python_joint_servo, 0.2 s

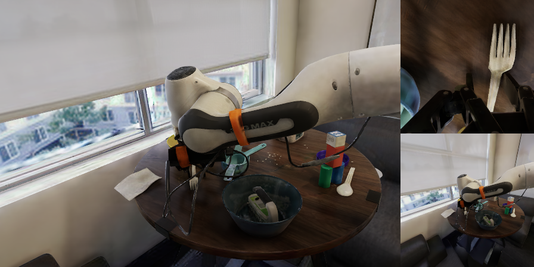R joints 22 53 -9 -50 -9 110 62, 797 189 14, 21 -22 -95, 66 75 -2, 42. Camera 292 604 423, 69 -61 -39, -69 -72 -9
arm.servo_j([0.390, 0.931, -0.159, -0.878, -0.164, 1.929, 1.088])
arm.gripper.move(0.042)

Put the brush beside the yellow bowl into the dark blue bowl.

arm.servo_j([0.386, 0.917, -0.157, -0.913, -0.162, 1.969, 1.087])
